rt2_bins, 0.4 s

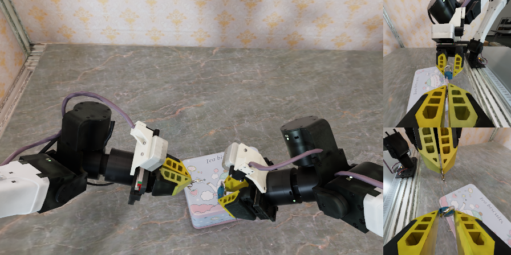R 194 -51 135, 12 81 -57, 98 -17 -4, 23. L 200 24 174, 0 -97 -24, -100 0 0, 1. Camera -98 -19 697, 62 6 -78, 7 -100 -2

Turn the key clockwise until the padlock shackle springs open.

0 129 128 128 128 127 128 255 128 128 128 128 128 128 255
